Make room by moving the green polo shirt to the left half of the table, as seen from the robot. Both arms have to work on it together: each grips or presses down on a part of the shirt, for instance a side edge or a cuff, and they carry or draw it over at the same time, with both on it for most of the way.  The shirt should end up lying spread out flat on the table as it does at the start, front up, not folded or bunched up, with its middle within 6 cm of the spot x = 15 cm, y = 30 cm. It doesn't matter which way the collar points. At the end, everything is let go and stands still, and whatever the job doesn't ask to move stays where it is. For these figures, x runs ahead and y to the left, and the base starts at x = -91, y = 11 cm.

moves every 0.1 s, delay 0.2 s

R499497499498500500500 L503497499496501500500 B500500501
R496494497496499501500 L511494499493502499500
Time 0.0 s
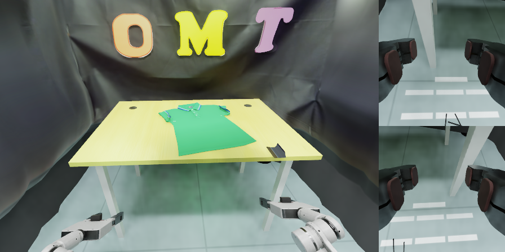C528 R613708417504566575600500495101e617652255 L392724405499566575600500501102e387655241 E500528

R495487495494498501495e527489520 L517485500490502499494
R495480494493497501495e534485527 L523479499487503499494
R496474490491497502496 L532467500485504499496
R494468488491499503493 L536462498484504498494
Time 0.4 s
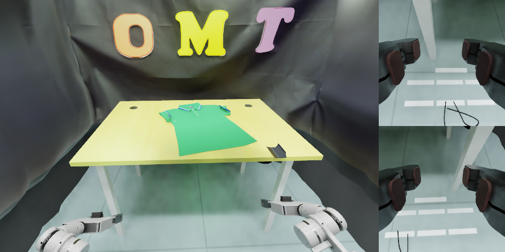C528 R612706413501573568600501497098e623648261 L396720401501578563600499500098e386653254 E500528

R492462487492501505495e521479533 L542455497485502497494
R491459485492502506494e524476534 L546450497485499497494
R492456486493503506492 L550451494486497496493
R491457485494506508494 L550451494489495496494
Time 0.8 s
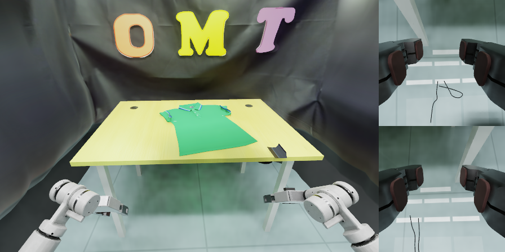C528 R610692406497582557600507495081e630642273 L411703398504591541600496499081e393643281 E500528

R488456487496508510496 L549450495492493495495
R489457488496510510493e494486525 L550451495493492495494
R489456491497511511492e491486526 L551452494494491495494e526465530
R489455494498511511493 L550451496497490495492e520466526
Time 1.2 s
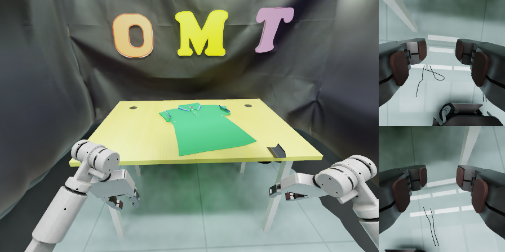C528 R607674399493586550596519481065e630635285 L430684394507596527599490512068e407629300 E500528

R488454496499512512500 L548451498499489495500
R488454499500513512500 L549452499499488494500
R488455500500513513500 L550453500500488492500e522470514
R487455501500513513500 L550453501501488492500e516473512
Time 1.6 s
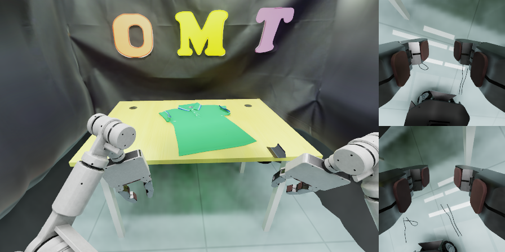C528 R604656397488585550585535461056e625629296 L450664392510597524593482531060e419615309 E500528

R488455501501513513500e478483522 L547454501502489492500
R487454501502512514500e478484520 L548452502503489490500
R486455501502511514500 L550453500503490489500e501479511
R488455502502511513500 L547454501504491489500e497479512
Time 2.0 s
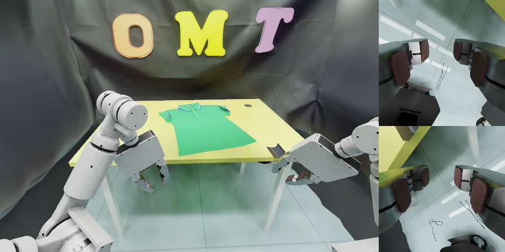C528 R599637397481582554566551445058e618621305 L469645392518594528582470549060e426605313 E500528

R488456507503509513500 L546455502504493489500
R487457511504507513500 L547455501504495488500
R488466521504506513500 L549457503504497487500e498485507
R489473531504505512500 L549459507505499487500e496486507
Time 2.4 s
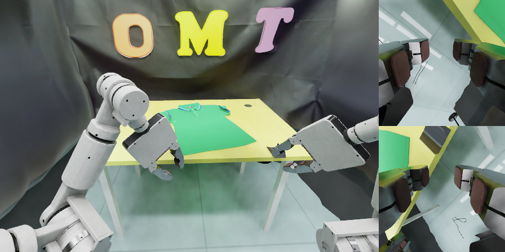C528 R595619400474575561545565439059e612615311 L488626393530588536568454557059e427597317 E500528

R490483537505503510500 L550468518506502488500
R490491540506501509500 L551478528506504488500
R492497538506499507500e509508494 L547488532506505489500e487498505
R493498536506497505500e512508493 L543494535506507490500e480499508
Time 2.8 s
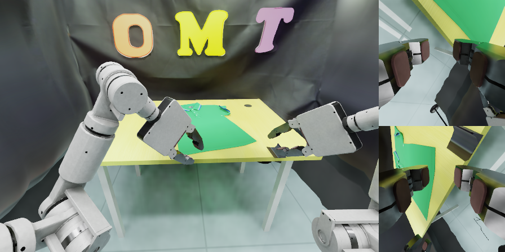C528 R592609417467565568530576442059e611613313 L509611401547577543558436551057e426594319 E500528

R495499530506498503500 L534498532506507492500
R495500525505498502500 L529500529505505494500
R494501520503498502500 L525499521504504495500e485494506
R496500516503499502500 L519501516503504496500e480493508
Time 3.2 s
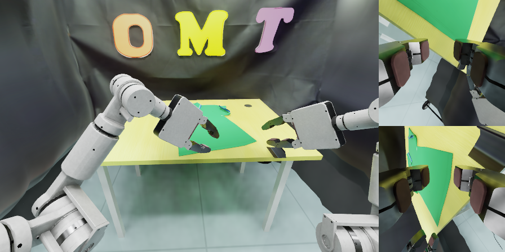C528 R590609430462557573527582450059e613615311 L524609414559567545554426540058e421594320 E500528

R496499509e509504496 L511502511502503497500
R496500505501499501500e511502496 L508500506
R498500502 L506501501e492494504
R497500499 L504500499e491495504
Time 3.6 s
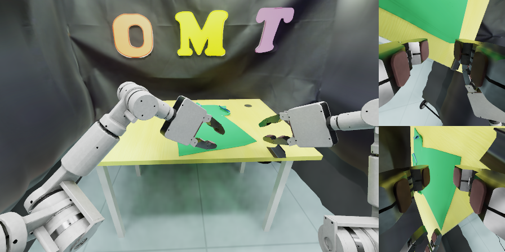C528 R589609436460553574526585453059e615617310 L530609421565562545551422535058e417592322 E500528

R497499499
R497499499 L503500499
R497499499 L503500499
R498500499 L503500499
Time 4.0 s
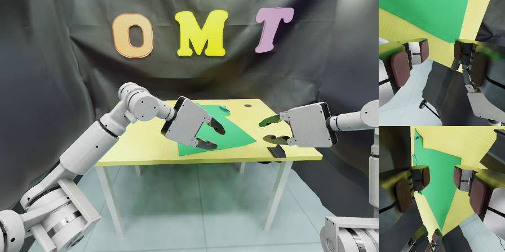C528 R590609436460553574525585453057e616617310 L531610421565562544551422535060e415591323 E500528

hold
hold
hold
hold
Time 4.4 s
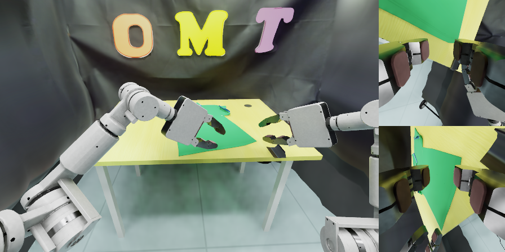C528 R589609436459553574525585453056e616617310 L531609421565562544551421535060e415591323 E500528

hold
hold
hold
hold
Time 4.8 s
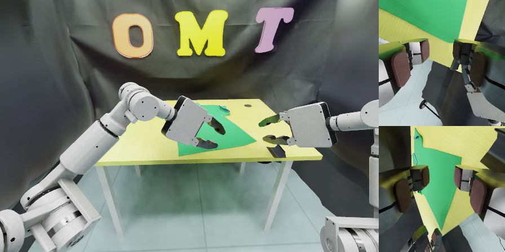C528 R589609436459553574525585453057e616617310 L531609421565562544551421535058e415591323 E500528

hold
hold
hold
hold
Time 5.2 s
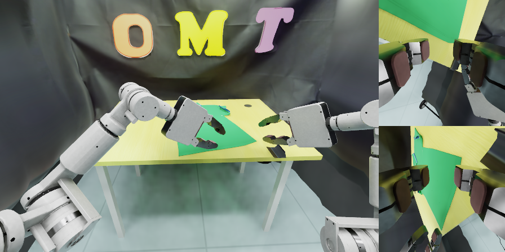C528 R589609436459553574525585453057e616617310 L531609421565562544551421535056e415591323 E500528

hold
hold
hold
hold
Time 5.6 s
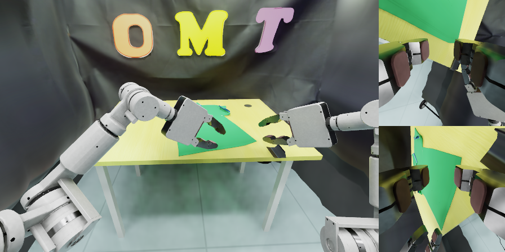C528 R589609436459553574525585453059e616617310 L531609421565562544551421535057e415591323 E500528

hold
hold
hold
hold
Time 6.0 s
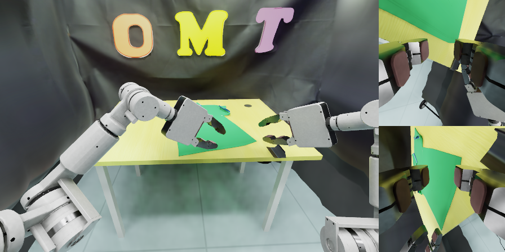C528 R589609436459553574525585453059e616617310 L531609421565562544551421535059e415591323 E500528

hold
hold
hold
hold
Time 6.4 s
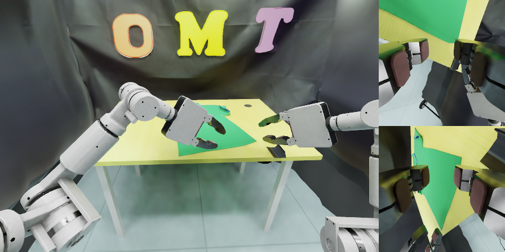C528 R589609436459553574525585453060e616617310 L531609421565562544551421535060e415591323 E500528

hold
hold
hold
B505503500
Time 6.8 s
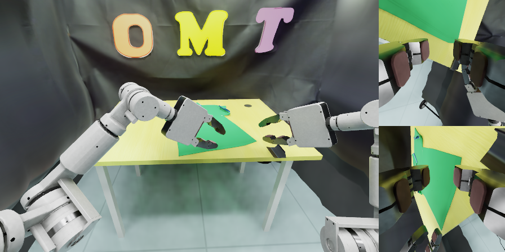C528 R589609436459553574525585453059e616617310 L531609421565562544551421535060e415591323 E500528

B509505500
B513508500
B516509500
B516510500
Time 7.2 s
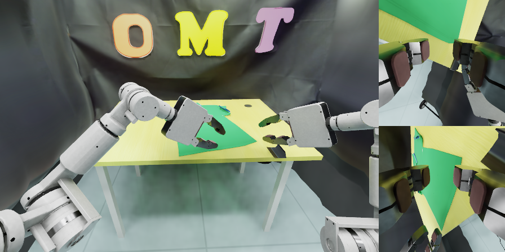C528 R589608438460553575525585453058e615616311 L531608423565562544551421535058e414590325 E500528

B517510500
B517510500
B517510500
B517510500
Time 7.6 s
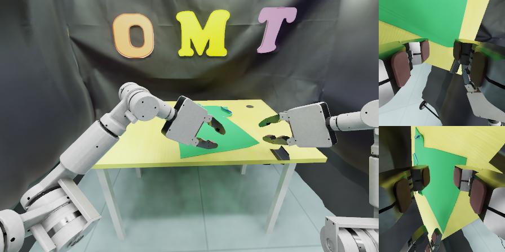C528 R583608439459553574526585454056e611616312 L525608423565562545551421535056e410590324 E500528

B517510500
B516510500
B516511500
B516511500
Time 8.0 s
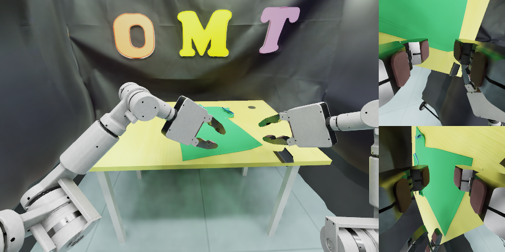C528 R587606439459553574526585454056e614614312 L529606423565562545551421535057e413587324 E500528

B517511500
B517510500
B517510500
B517510500
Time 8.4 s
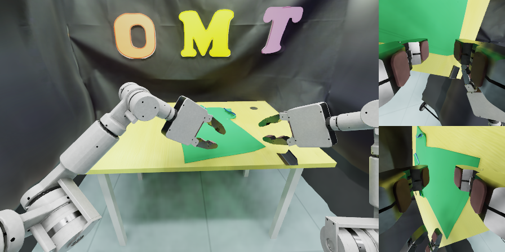C529 R585611436459553574526585453057e611619310 L527611421565562545551421535059e411593322 E500528

B517510500
B517510500
B517510500
B517510500
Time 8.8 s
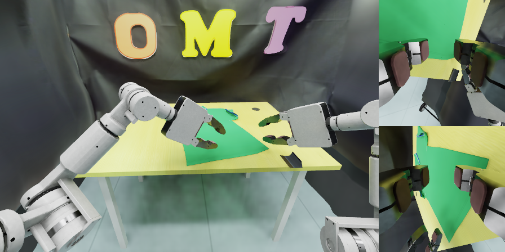C529 R592611436459553574526585454059e619619309 L534611420565562545551421535060e418593321 E500528

B516510500
B516510500
B516510500
B517510500
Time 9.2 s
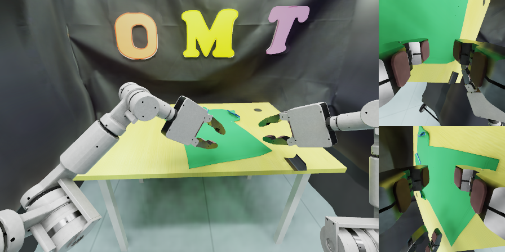C528 R588606434460553575525585453059e613614307 L529607418565562544551421535060e413588321 E500528

B517510500
B517511500
B517511500
B517511500
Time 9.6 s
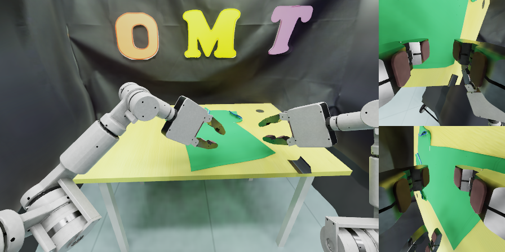C528 R588608439459553574525585453059e614616312 L530608423565562544551421535058e414589325 E500528

B517510500
B517510500
B516510500
B516510500
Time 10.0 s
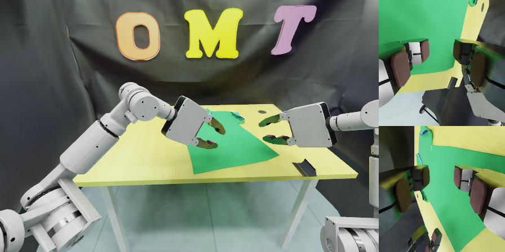C528 R590609440460553575525585453059e615617313 L532609425565562544551421534057e415591328 E500528

B516510500
B517510500
B517510500
B517510500
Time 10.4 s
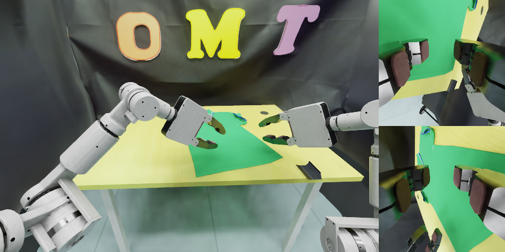C528 R586610441460553575525585453058e612618314 L528611426565562544551421535057e411592328 E500528

B517510500
B517510500
B517510500
B517510500
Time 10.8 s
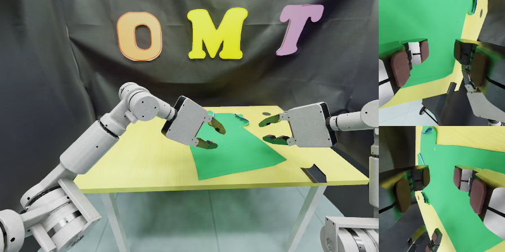C529 R586614440459553574526585454057e614622314 L528614424564562545551421535059e413596325 E500528

B516511500
B516511500
B516511500
B517510500
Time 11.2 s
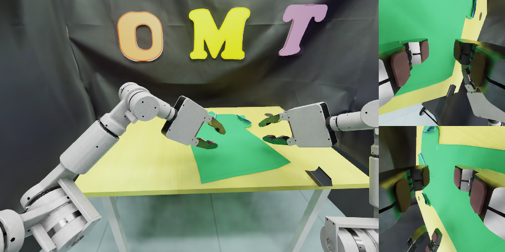C529 R590609436460553575525585453056e615617309 L532610421565562544551421534060e415591324 E500528

B517510500
B517510500
B517510500
B517510500
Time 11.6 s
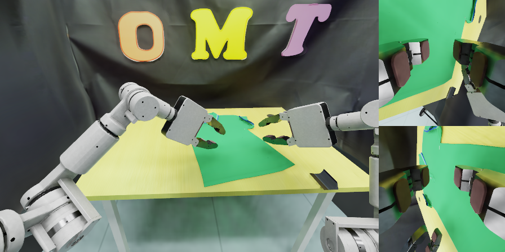C528 R588609440459553574525585453057e614617313 L530609424565562544551421535060e413590326 E500528

B517510500
B517510500
B516510500
B516510500
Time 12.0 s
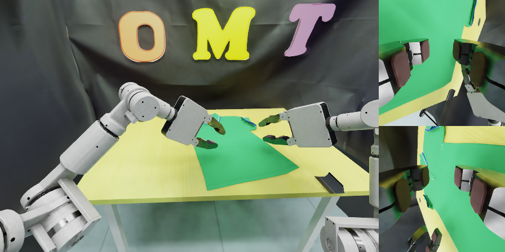C528 R590608441460553574525585453058e617616314 L532608425565562544551421535058e416590327 E500528

B512508500
B508505500
B504503500
hold
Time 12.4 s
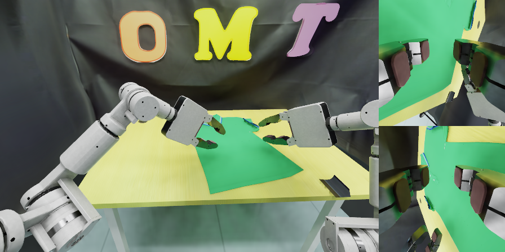C528 R589605440460553575525585453059e614613313 L530605425565562544551421535057e414587327 E500528

hold
hold
hold
hold
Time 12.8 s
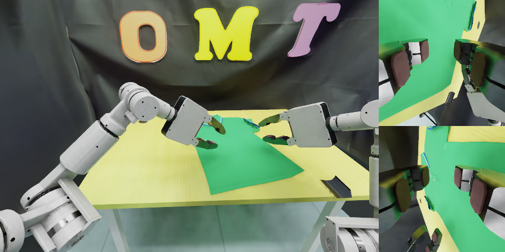C529 R591613435460553575525585453060e617621308 L533613419565562544551421535057e416594321 E500528

hold
hold
hold
hold
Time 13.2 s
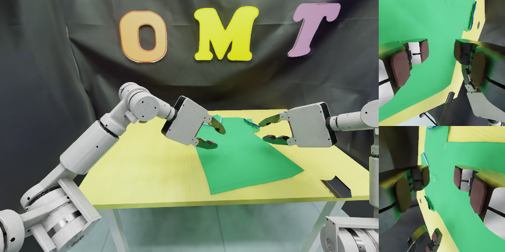C529 R591613435460553575525585453059e617621308 L533613419565562544551421535059e416594321 E500528

hold
hold
hold
hold
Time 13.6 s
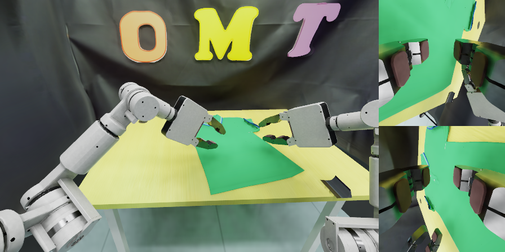C529 R591613435460553575525585453059e617621308 L533613419565562544551421535060e416594321 E500528

hold
R500505500 L499505500
R500510500499500499500 L499511500
R498520501496500498500 L498520499
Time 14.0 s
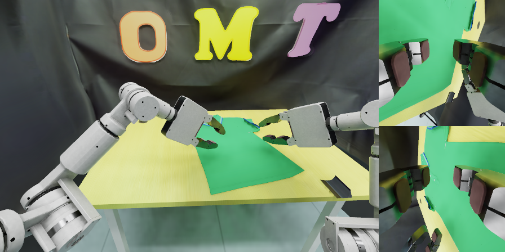C529 R591614434460553574525585453057e617621307 L533613419565562544551421535059e416596321 E500528

R496527502494500497500 L497527499e481512500
R497525502494500497500e505498500 L497527500e478509501
R497522501495500498500e507499499 L496526500
R500518500 L498520500
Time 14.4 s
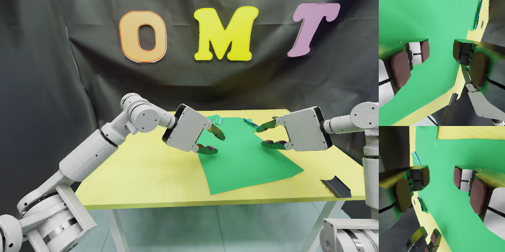C529 R589624435461560570529580447056e617621307 L533623419565562544551421535057e412600320 E500528

R500515500 L499516499
R500510500 L499510500e489500502
R500506500 L500506500e487495504
R500503500 L498504500
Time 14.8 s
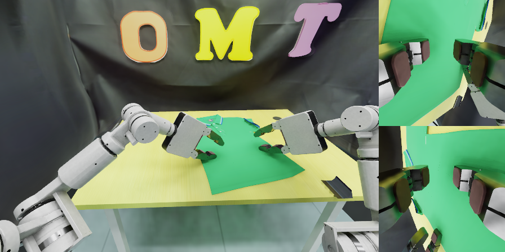C529 R589628436462561570529579446057e618622306 L533628419566561544551421534058e409602320 E500528

R500502499 L499502500
hold
hold
R496501500 L495501500
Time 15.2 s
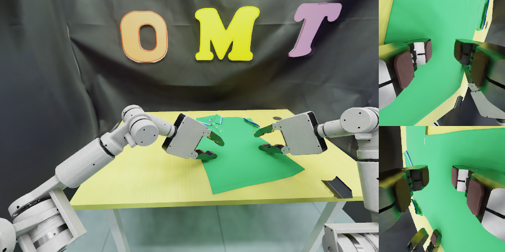C529 R590628436462561570529579446057e618623306 L533629419566561544551421534057e406602321 E500528

R492501499 L491501499
R482500497 L482500499
R474500496500499499500 L474501499
R464501495 L464501498
R457501494500499500500 L456501498500501500500e463507496
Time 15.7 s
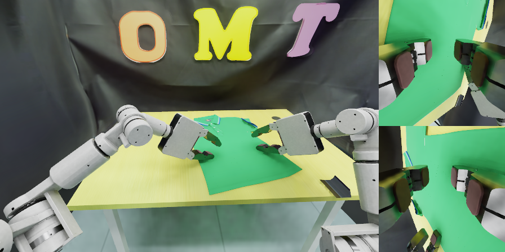C529 R583628435462561570530579447057e614624305 L526629418566561544551421534057e400603320 E500528

R452501493500498500500e482505497 L452501498
R451501493e483503498 L449501498
R451502493500498500500 L449501498
R450502493 L450501498
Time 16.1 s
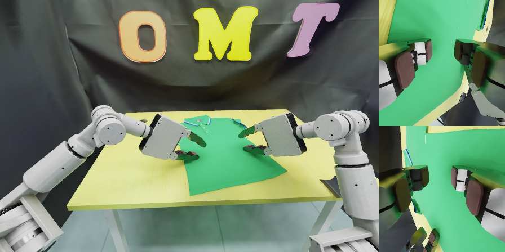C529 R564628433462561569530579447057e606625305 L507629416566561543551421533058e386606318 E500528

R450501493500498500500 L450501498500501500500
R450501493 L449501499
R450501492499498500500e490497500 L449501499e473506487
R450501492e494496502 L450501498e475506486
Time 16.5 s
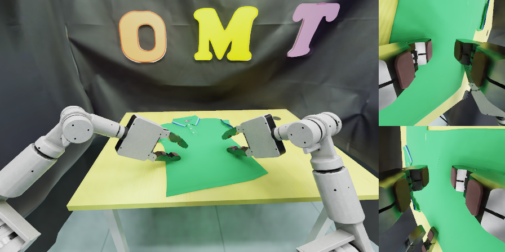C529 R543628430460561569531580448057e597626304 L485629415567561542552421532058e371608313 E500528

R454501494 L450500498
R452501493500498500500 L449501498
R453501493e491494502 L452501498
R456501493e496492504 L456501498500501500500
